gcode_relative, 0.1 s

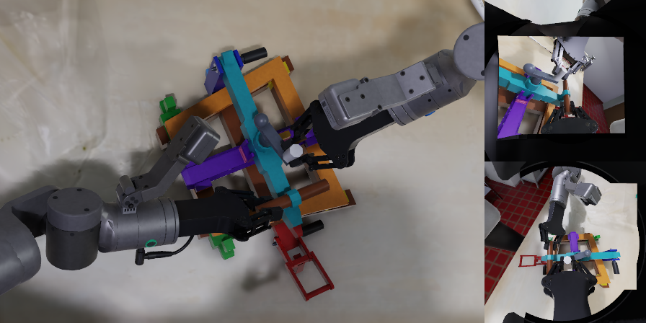R 361 7 171, -28 64 -72, 91 41 1, 18. L 295 27 129, 17 -95 -25, -66 -30 69, 17. Camera 178 198 848, 24 -18 -96, 1 -98 18

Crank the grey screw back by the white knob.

T1 G91 G1 X1.9 Y-1.1 Z0.1 A0.0 B0.0 C0.0 S5.4
T2 G91 G1 X0.2 Y0.6 Z0.1 A0.0 B0.0 C0.0 S4.0
